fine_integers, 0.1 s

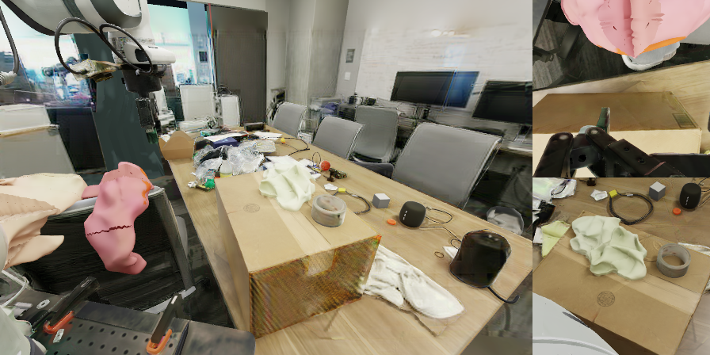R 446 57 472, 0 0 -100, 85 53 1, 89. Camera -33 -338 643, 87 19 -45, 21 -98 1
44615,5734,47160,15242,27430,61,8932

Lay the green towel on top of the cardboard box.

49773,-1307,46313,16480,26831,61,8957
